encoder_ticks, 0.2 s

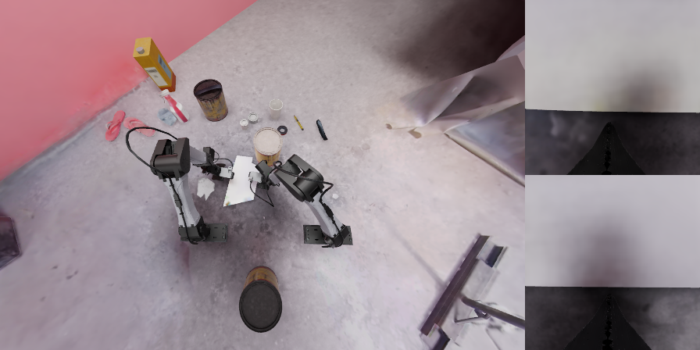R joints 44 143 67 4 -14 -35, 280 37 14, 6 37 -93, 99 -17 -1, 0. L joints 5 141 63 -17 21 106, 317 248 17, -5 -37 -93, -99 17 -1, 0. Camera 64 0 907, 29 2 -96, 2 -100 -2
2544,3677,2811,2095,1891,1653,0,2109,3651,2766,1852,2283,3251,0

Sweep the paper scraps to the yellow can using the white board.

2551,3682,2821,2085,1897,1664,0,2102,3654,2762,1859,2284,3240,0
